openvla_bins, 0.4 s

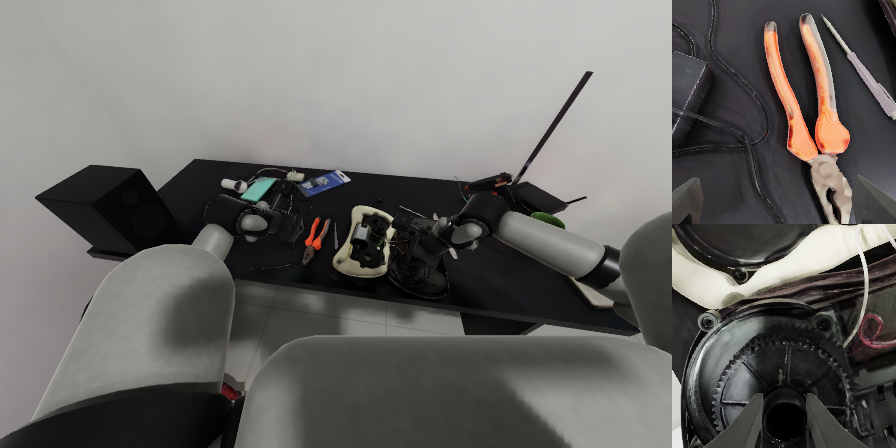R 205 98 616, -28 52 81, 58 -58 57, 18. L -129 3 646, 31 9 95, 89 33 -32, 67. Base. Camera 591, 0 -70 -71

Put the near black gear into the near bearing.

129 129 125 125 129 128 35 128 128 128 128 128 128 193 128 128 128
